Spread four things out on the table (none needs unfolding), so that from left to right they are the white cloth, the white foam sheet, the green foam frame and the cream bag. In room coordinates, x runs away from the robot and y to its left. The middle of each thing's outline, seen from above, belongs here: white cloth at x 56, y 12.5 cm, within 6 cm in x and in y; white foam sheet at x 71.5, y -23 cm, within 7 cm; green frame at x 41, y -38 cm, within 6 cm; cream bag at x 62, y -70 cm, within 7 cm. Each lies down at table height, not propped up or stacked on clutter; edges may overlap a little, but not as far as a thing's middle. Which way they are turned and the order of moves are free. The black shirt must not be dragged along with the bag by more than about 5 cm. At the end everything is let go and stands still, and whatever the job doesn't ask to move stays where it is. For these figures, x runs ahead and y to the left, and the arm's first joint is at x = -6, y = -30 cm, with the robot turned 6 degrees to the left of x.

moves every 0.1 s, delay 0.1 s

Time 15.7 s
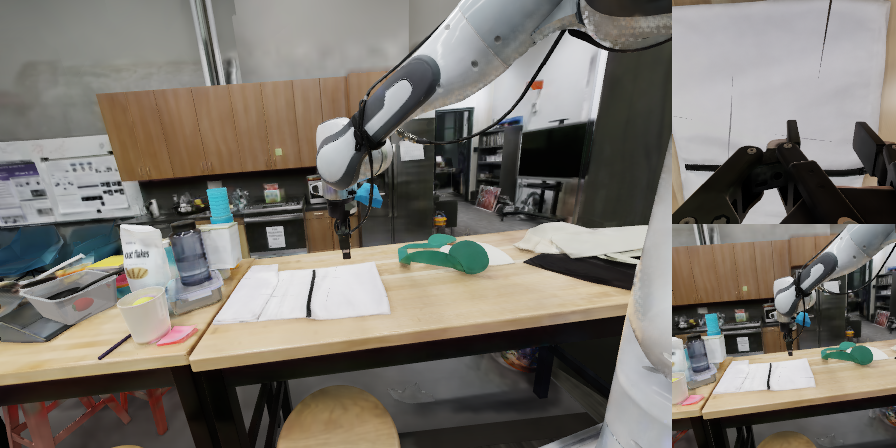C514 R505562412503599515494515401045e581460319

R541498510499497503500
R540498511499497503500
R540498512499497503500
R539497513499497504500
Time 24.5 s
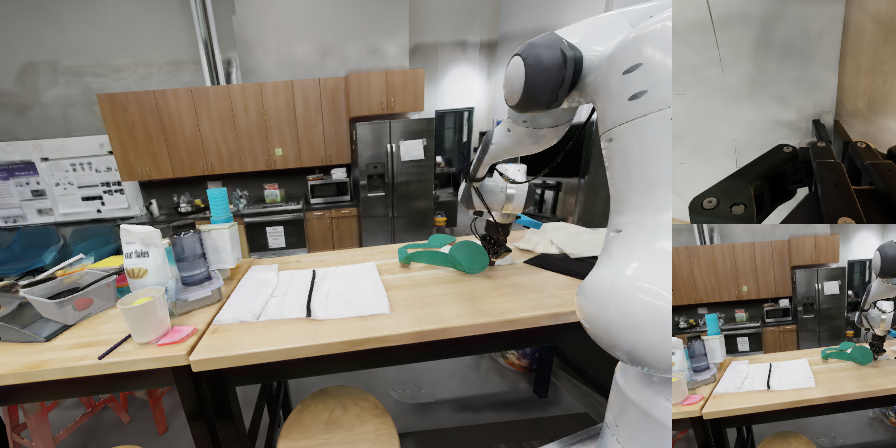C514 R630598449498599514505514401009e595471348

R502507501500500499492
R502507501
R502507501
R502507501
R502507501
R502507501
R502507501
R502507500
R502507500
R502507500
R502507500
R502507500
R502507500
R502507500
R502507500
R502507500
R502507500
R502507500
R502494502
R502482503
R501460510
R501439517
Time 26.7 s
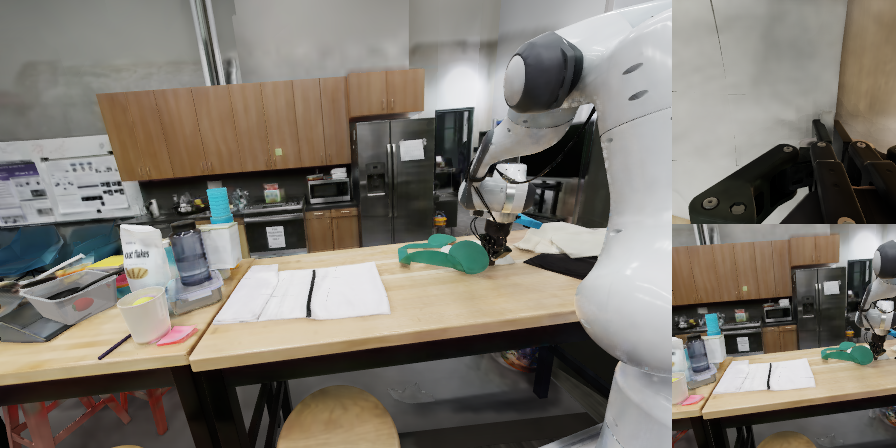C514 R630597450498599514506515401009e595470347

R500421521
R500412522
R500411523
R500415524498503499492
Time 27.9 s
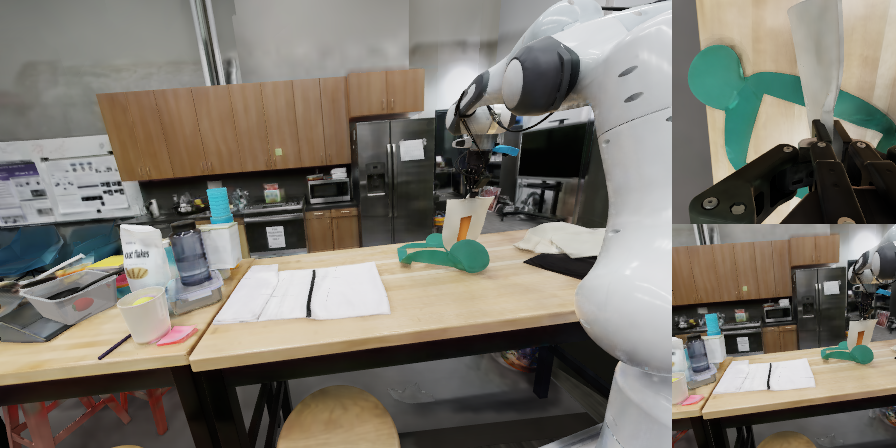C514 R623540477497599517506517402009e595472349

R459483518500513500492
R455487512501513500492
R454489508501513500492
R454489506502514500492
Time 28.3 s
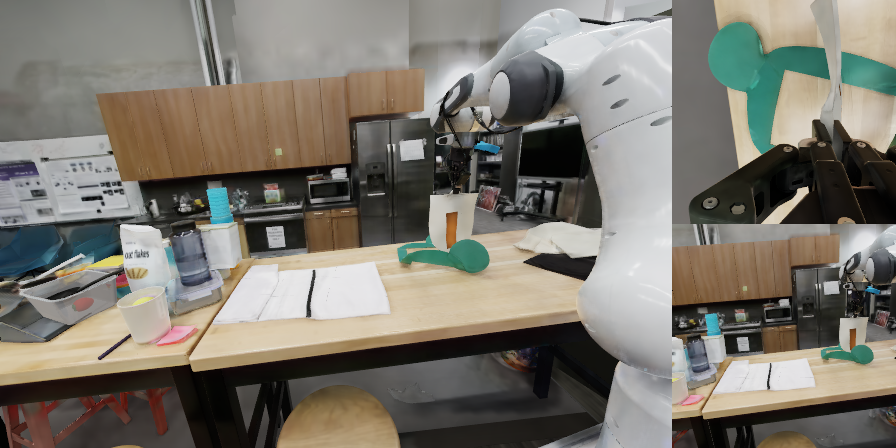C514 R611537483496598518497518402009e592474353

R456489506502514499492
R458490506503514499492
R458491506503513499492
R458491505503513498492
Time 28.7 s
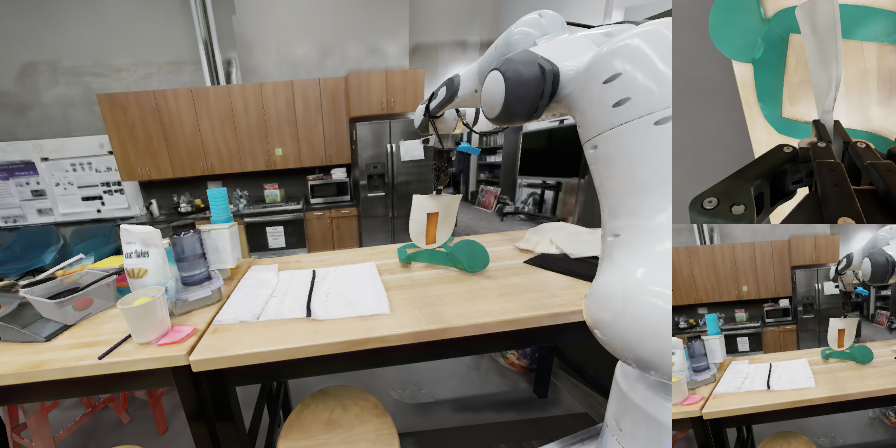C514 R596536486496598520486519403009e588474353

R458492505503513498492
R458493505503513498492
R458493506504513498492
R459493507504514498492
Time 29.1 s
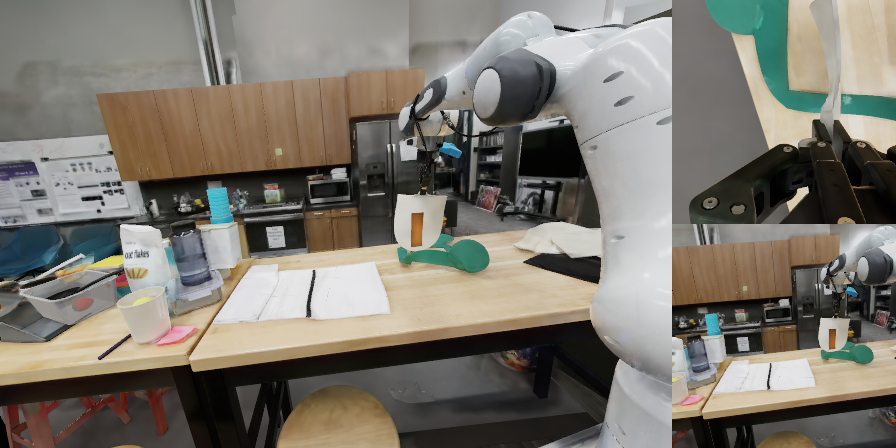C514 R581536488496597522477521405009e584474352

R459493507504514498492
R458492507504513499492
R458491509504513499492
R458490510504513498492
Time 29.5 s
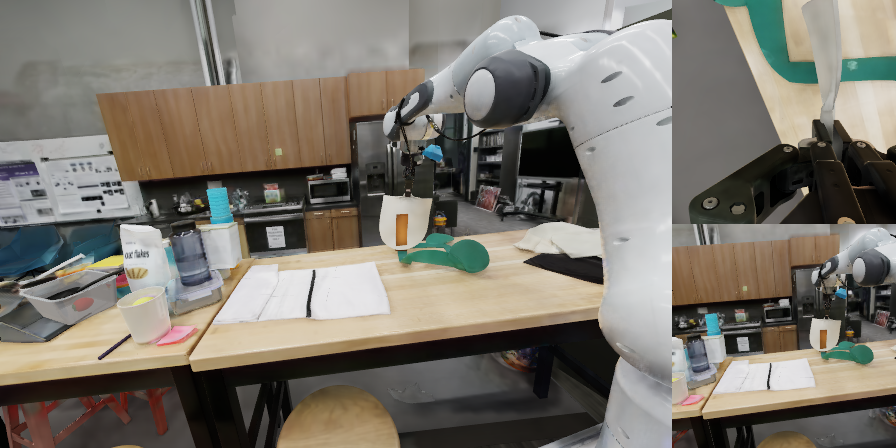C514 R567536489497597525467523408009e580475353

R458490511504514498492
R458490512504514498492
R457491512505514498492
R457491511505513498492
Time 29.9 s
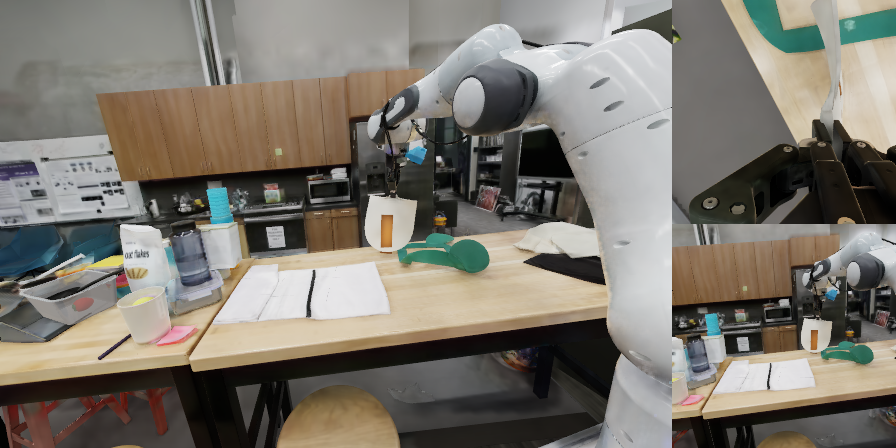C514 R553536491498596527458524413009e575477354

R458495508505514498492
R458499505505514498492
R462506498502512497492
R465511492499509496492
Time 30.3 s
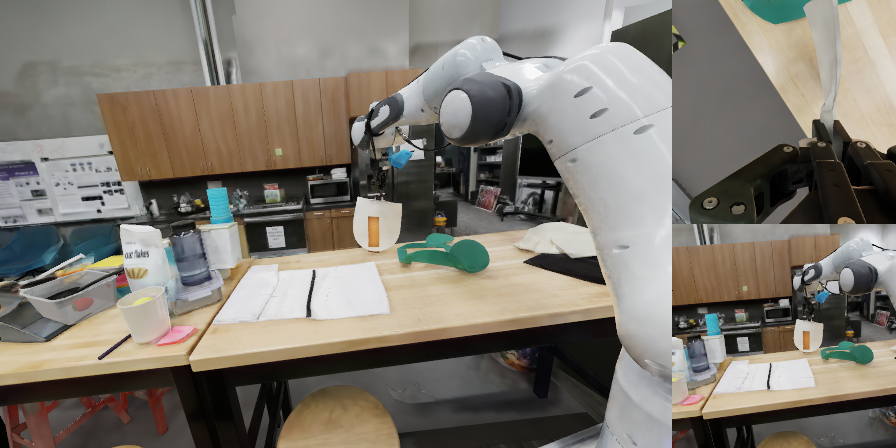C514 R539538491500596529449525418009e570481356

R472517486497506495492
R479520481495505494492
R484523477494504494492
R487525473493504494492
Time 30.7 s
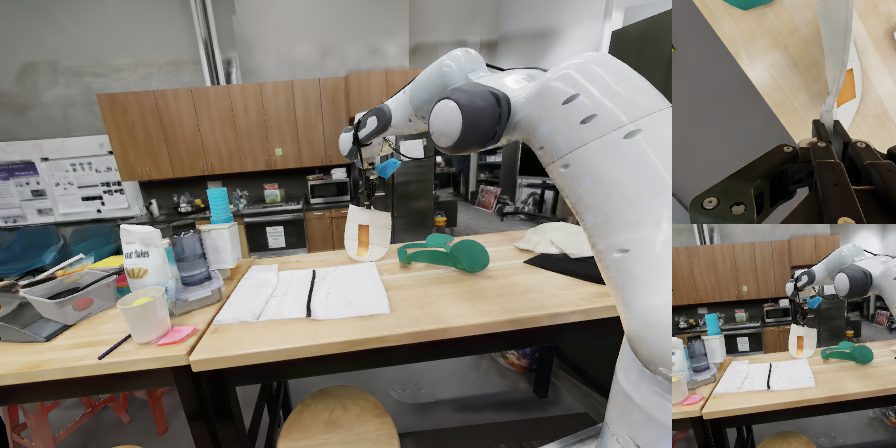C514 R529546488501597525447522418009e566483357

R489527470493504494492
R490528469493504494492
R491530469494504494492
R492531470495503494492
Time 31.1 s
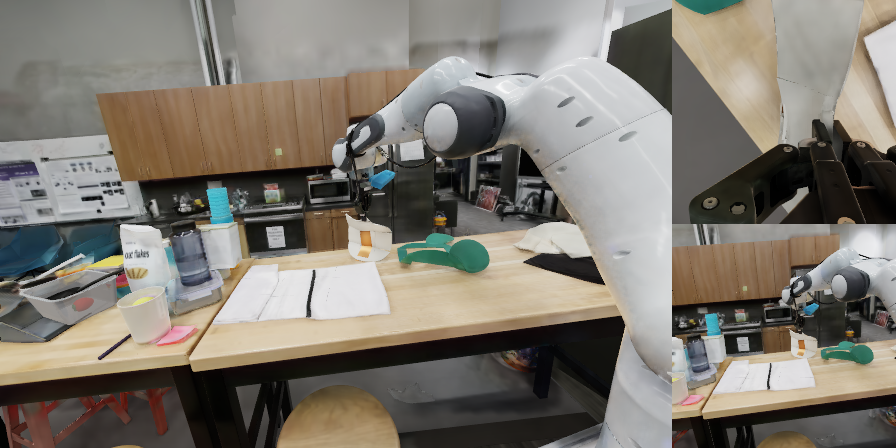C514 R524557481504598518447517417009e563485357

R494532473497503494492
R495533477499503495492
R496535482501503496492
R497537485502503496492
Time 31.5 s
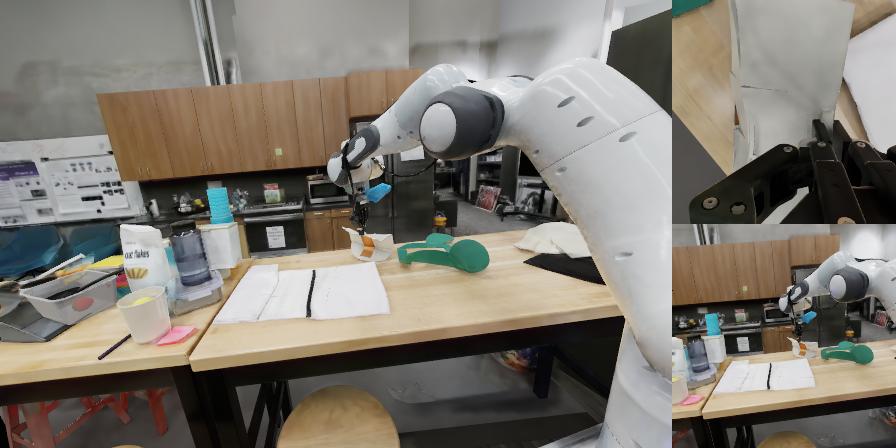C514 R520569474506599513447514416009e561485356

R499535487502503497492
R499530489503503497492
R500523491503503497492
R501511493503503497492
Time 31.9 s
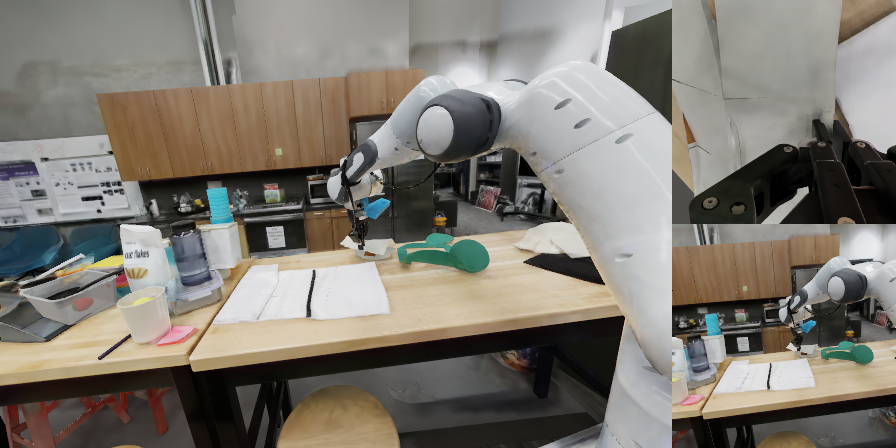C514 R518582471506599512447513416009e560486356

R501507495503503497492
R501504497503503497492
R501504498503503497492
R501503499503502497492
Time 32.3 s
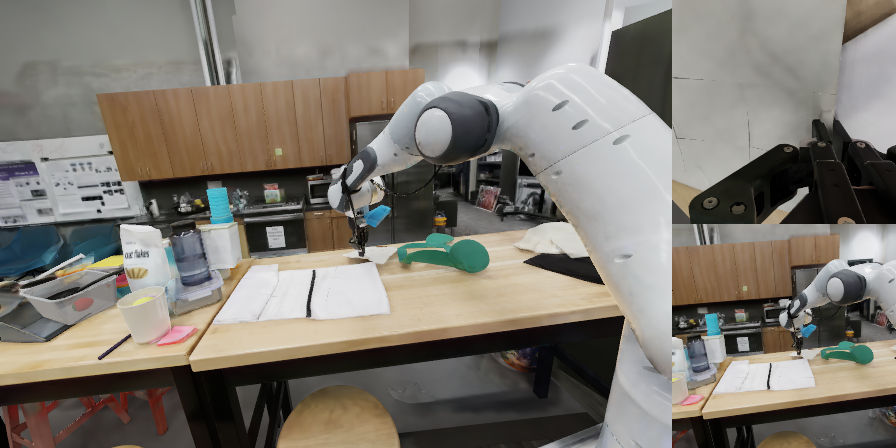C514 R518588470506599512447514416008e559487356

R501503499503502497492
R501502500503502497492
R501502500503502497492
R501501500503502497492
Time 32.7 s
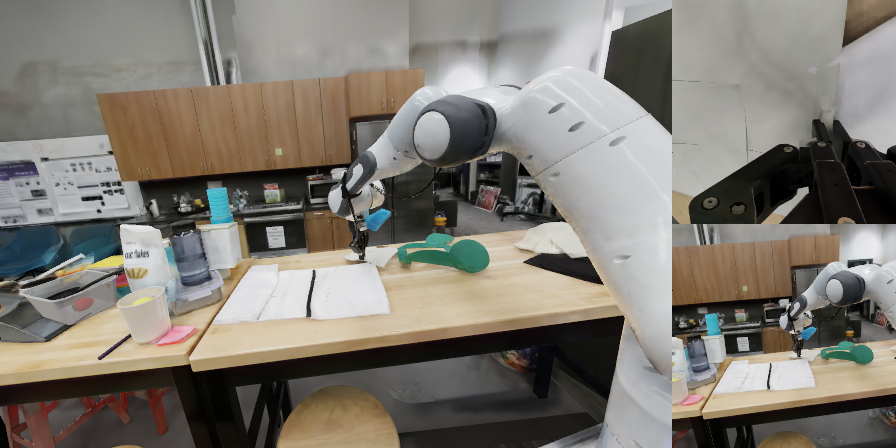C514 R518591469506599512447514416008e559488357

R501499500503502497492
R501496500503503497492
R501493500503503497492
R500492500503502497492
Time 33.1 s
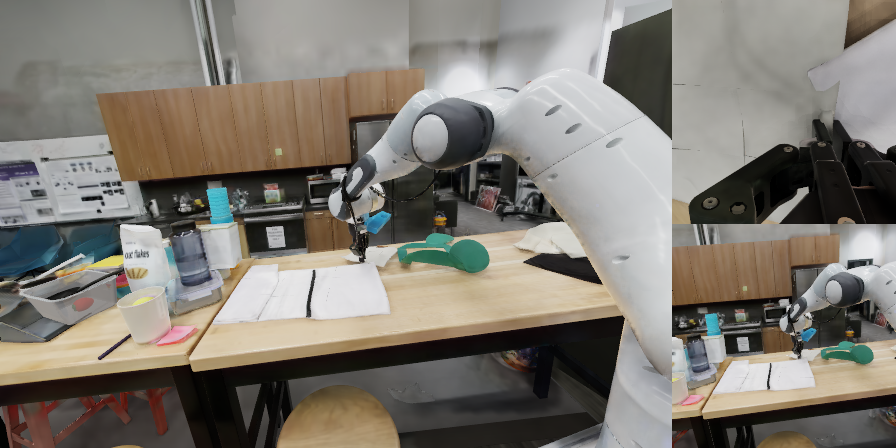C514 R518593469507599512447514417008e558488357

R500492500503502497492
R500492500503502497492
R500492499502502498492
R501493498
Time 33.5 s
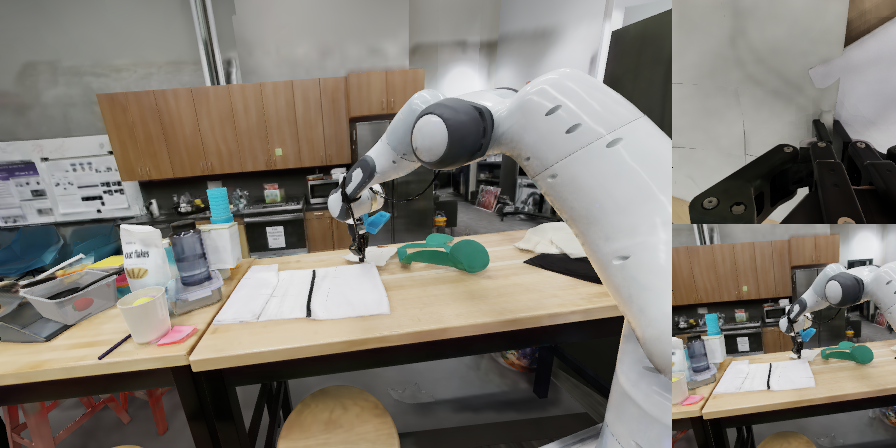C514 R518593470508599514446516417008e558488357

R503493499
R504494499
R504496498
R503499497
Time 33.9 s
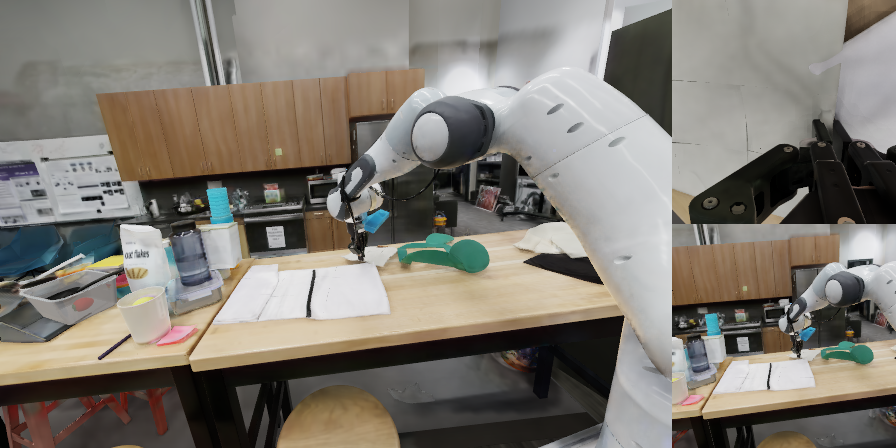C514 R518591470509598515445517418008e558488357

R502501496
R501501497
R500501498
hold
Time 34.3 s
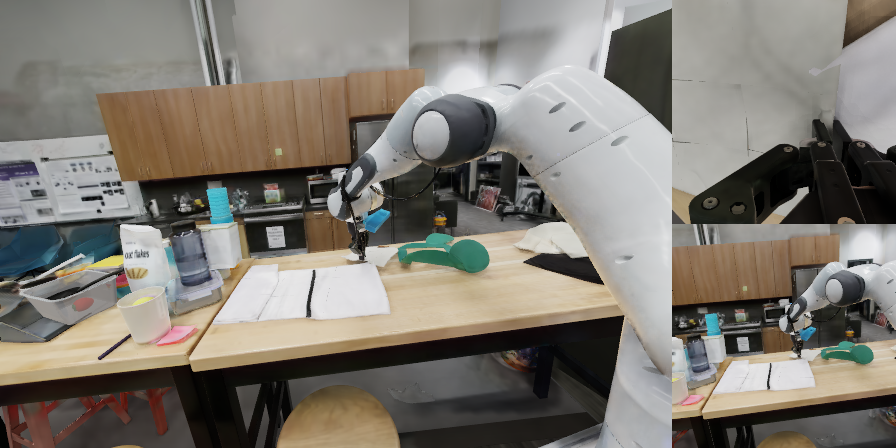C514 R518591470509598515445517418008e558487356

hold
hold
R500499499500500500514
R500499499500500500513
R500500500499500500512
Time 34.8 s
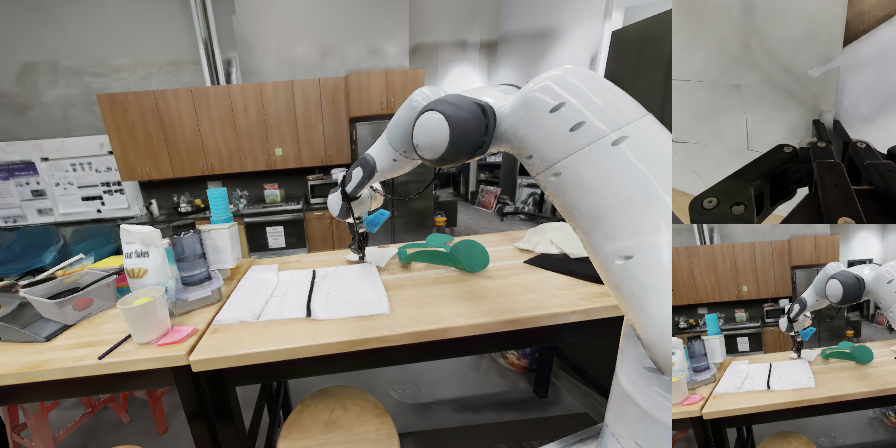C514 R518591469509598515445517418013e558487356

hold
hold
hold
hold
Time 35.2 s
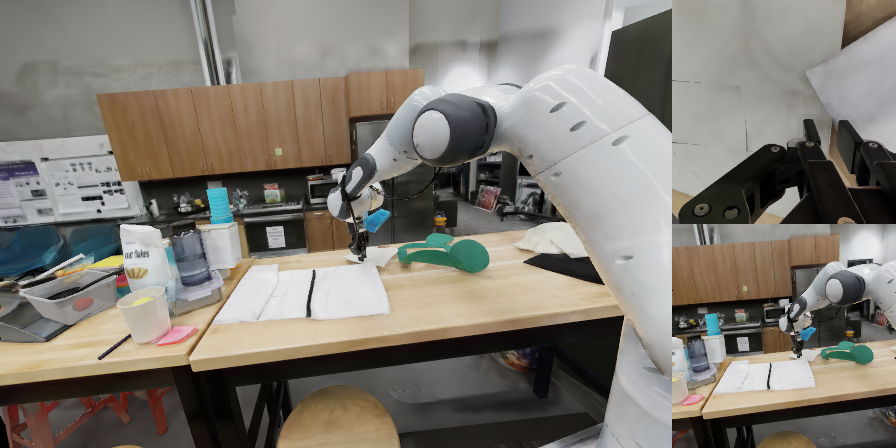C514 R519591469509599514445517418022e558487356

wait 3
R499499502
R499481502
R499463502
R508447499
R517437496500498501500
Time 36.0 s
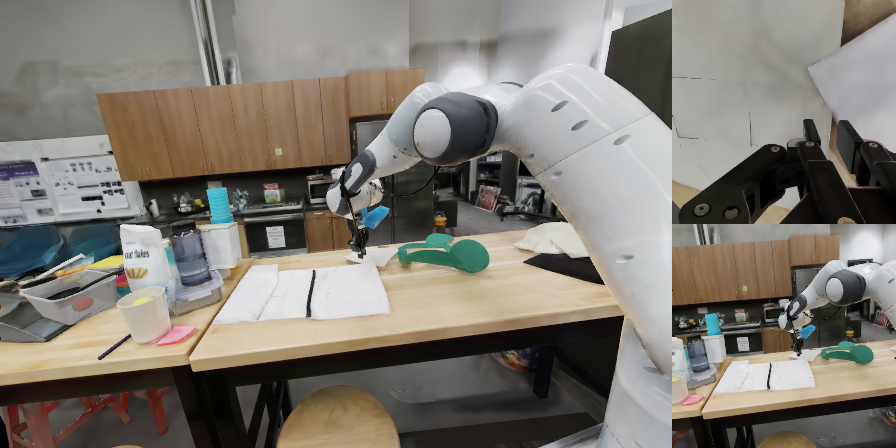C514 R518586469510599514445517418022e559486355

R530447491498496501510
R539461488497494501510
R545478485497494501513
R547489483496494501506
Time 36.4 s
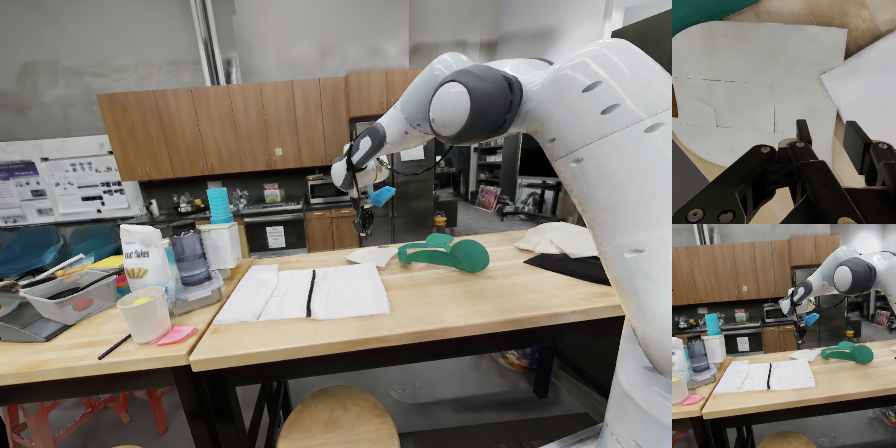C514 R526569469508599513446515417032e564480351

R547495480496493502510
R546496479496493502506
R545496478496493503507
R543496478496493503500
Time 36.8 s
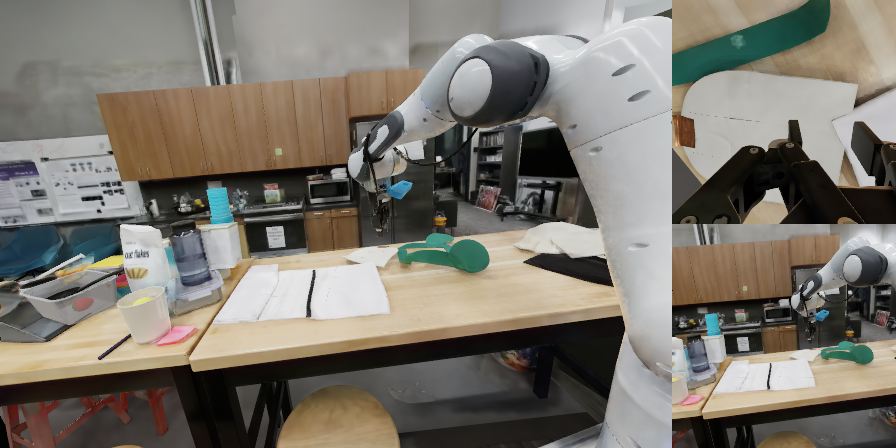C514 R540567466507599509450512414043e571474348

R543497478496493504500
R542498478496494504500
R543500478496494504500
R542501479496494504500
